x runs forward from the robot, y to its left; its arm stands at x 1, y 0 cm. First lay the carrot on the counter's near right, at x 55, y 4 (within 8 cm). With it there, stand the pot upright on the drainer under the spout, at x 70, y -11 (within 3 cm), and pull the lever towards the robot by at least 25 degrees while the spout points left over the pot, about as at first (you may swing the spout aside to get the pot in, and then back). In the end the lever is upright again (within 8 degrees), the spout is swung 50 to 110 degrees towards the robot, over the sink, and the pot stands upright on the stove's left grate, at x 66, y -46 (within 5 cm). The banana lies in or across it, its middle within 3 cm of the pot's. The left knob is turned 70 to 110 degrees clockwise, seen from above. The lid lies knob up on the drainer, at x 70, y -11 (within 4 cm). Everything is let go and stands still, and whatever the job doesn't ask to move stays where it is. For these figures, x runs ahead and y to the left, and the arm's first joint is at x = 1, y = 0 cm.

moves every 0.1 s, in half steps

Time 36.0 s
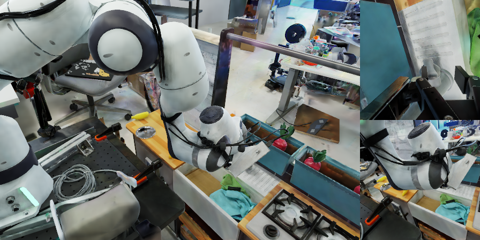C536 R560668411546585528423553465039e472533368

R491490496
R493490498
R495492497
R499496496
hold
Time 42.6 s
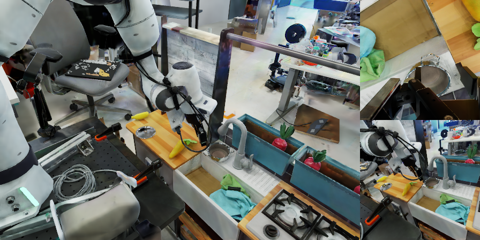C536 R521664440523597506476500597054e445514404

R513492485500512498500
R511492487500512498500
R507492488500508498500
R502494493
R498496499
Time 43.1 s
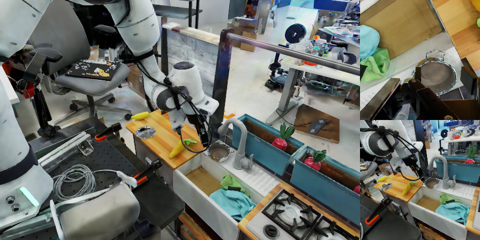C536 R523663438524597505481500598054e445514405

R496496501
R496498499
R498498499
R497498497
R499498496
R497498497
R497498497
R497498497
hold
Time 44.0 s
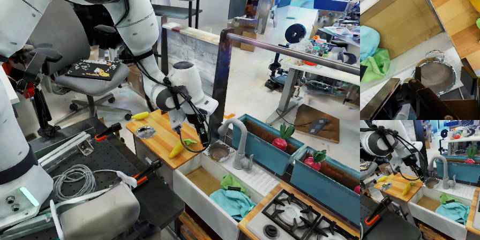C536 R522663438524597504481500598054e445514405

hold
hold
hold
hold
hold
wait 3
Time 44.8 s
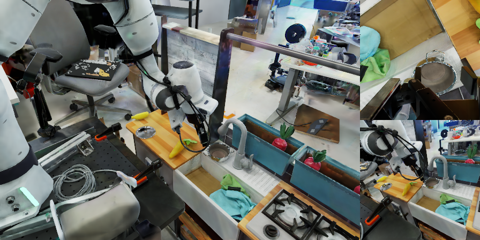C536 R522663438524597504481500598054e445514405

R505526503
R509550504
R514572505
R519586510
R524588515
R527576518
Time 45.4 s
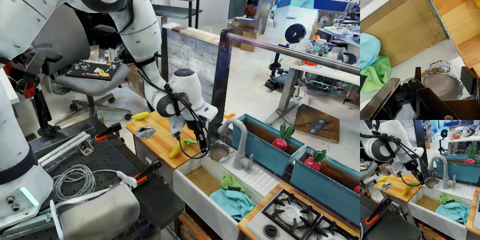C536 R521671436522598503481501598054e447519406

R527568518
R528558520
R525550518
R525546518
R523544517
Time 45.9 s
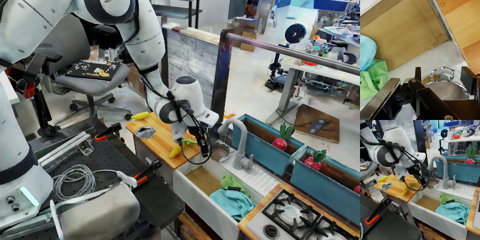C536 R523677437522598503481501598054e450525407

R520540516
R520540516
R518540516
R518534514
R516530515
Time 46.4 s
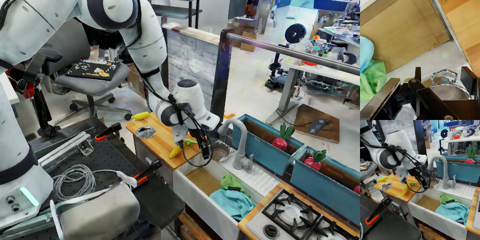C536 R524680437522597503481501598054e451528408

R515526513
R514524513
R514522513
R512522514
R511520512
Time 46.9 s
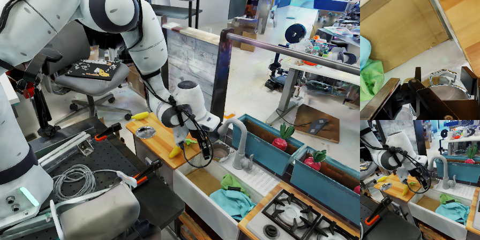C536 R525682438523597504481501598054e451530408

R508516506
R505510505
R502502501
hold
R498494500
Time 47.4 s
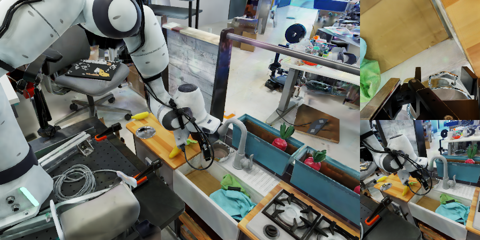C536 R526684439524597505481500598054e452533408

R498494499
R498494499
R496496499
R496496499
R496496499
R496496499
R496496499
R496496499
R498496499
R497496497
R497496497
R495496497
R495498497
R497498497
hold
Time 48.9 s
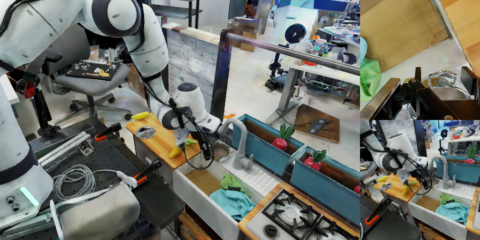C536 R526683439524597505480500598054e452532408

hold
hold
hold
R500502500500500502460
R500500500500500502460
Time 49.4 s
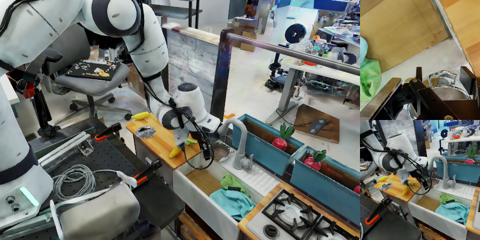C536 R526683439524597505480500598047e452532408

R500500500500500502460
R500500500500500502460
R500500502500500500463
R500500502500500500463
R500502502500500500463
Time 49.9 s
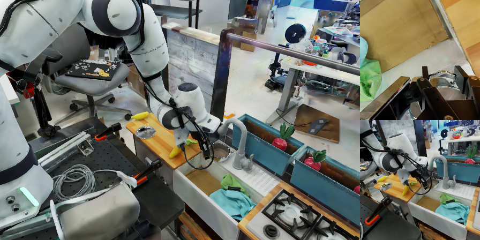C536 R526683439524597505481500598037e452531407

hold
R485486487
R469472473
R445458444
R429446421
R453436386501492496490
R481430358501486496490
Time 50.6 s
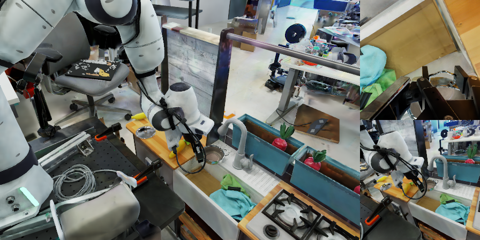C536 R518679430522597504480501598037e452524404

R529428342503486495490
R564428336503490495490
R598436348503514495490
R619448365503534495490
R629464390501556498490
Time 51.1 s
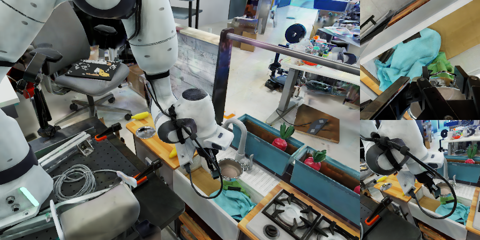C536 R532667397524597504484500599037e460513381

R642476407500570498490
R654484416500578498490
R664494420499580496490
R668512431499566496490
R672528437499552494490
